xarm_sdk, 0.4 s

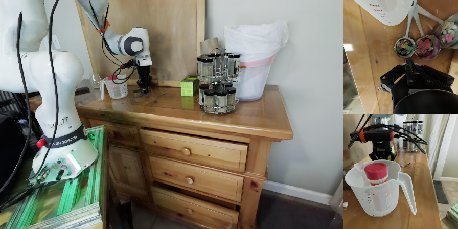R 353 385 23, -5 5 -100, 69 73 1, 9. Camera 217 -590 350, 25 85 -46, 94 -32 -10
arm.set_servo_cartesian([353.4, 384.9, 22.9, 179.6, -4.1, 136.6])
arm.set_gripper_position(92)

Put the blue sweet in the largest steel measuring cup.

arm.set_servo_cartesian([351.1, 415.4, 78.7, 176.1, -2.0, 142.3])
arm.set_gripper_position(4)
